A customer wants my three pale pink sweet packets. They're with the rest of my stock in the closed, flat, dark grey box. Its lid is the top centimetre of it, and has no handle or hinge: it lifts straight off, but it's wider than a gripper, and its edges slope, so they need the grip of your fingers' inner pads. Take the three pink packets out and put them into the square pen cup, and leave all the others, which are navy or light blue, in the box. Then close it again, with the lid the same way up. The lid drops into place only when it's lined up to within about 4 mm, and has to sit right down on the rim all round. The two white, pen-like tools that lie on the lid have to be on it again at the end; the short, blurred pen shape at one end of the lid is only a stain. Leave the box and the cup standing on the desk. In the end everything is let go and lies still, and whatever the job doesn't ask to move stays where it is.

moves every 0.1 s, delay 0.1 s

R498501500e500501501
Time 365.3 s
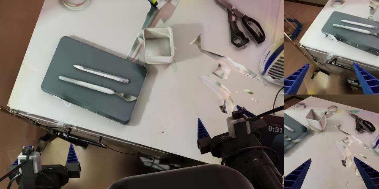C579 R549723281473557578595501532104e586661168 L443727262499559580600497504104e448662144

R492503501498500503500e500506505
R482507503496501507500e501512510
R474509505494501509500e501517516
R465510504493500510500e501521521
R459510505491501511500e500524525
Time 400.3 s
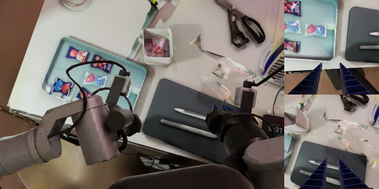C579 R553730284487577563597523493027e618641251 L492734280517597520596489473043e421667243

R538521452497503504500 L546512524487506500500
R530516465498502502500 L533511518491504500500
R523512475498501500500 L521508514494502500500
R510505488 L508505507497501500500
R506503496 L501501503
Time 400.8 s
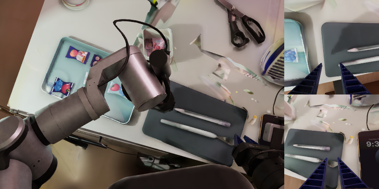C579 R567737266485577562595528488027e626636238 L512739289518598500592483466043e445665255

hold
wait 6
R500505500 L500505500
R500511501 L500510500
R500518501 L500517499
R501523502501501500500 L500521499499500501500
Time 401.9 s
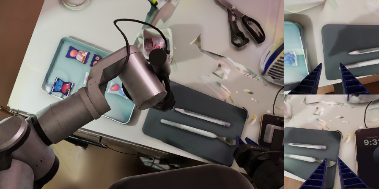C579 R568740266485577561595528488027e625638238 L511742290519598501592483466043e446665255

R501520502 L500519498e505499502
R500515501 L500515499e503497503
R496507502 L501507500
R493502502500499501500 L504502498
R491500502500499502500 L507501496499500499500
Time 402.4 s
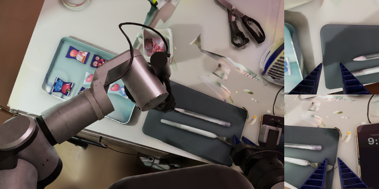C579 R567747268485577563595528488027e623644238 L512748289518598500592483466042e449665255

R490499502501499502500 L508500495
R488498503501499503500 L508500494499500498500
R486497503501498504500 L511499493499501497500e500496504
R486491503501498503500 L510493494499501497500e498492506
R487485502501498503500 L510487494
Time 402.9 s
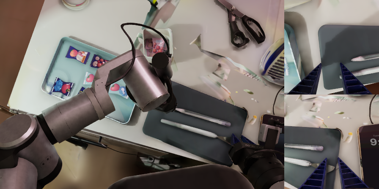C579 R567747268485576563595529488027e623643238 L513748289519598500593482466044e448664255

R488475503501499503500 L511476495
R488468503501498503500 L511470496499501497500
R487472503501498503500 L511473497499501497500
R487478502501499503500 L511479497
R488487502500499503500 L511487496500501497500
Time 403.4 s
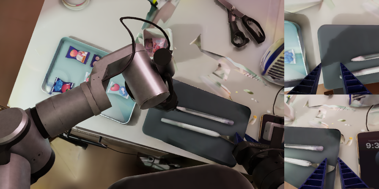C579 R566737268485576563595529488028e625636238 L513738289518598499593483466044e446660258

R488493502500498503500 L511493496500501497500e500495503
R487495503501498503500 L510496495e501496503
R487495502501498503500 L510497496
R487495502501498503500 L510497496
R487495502501498503500 L511497496
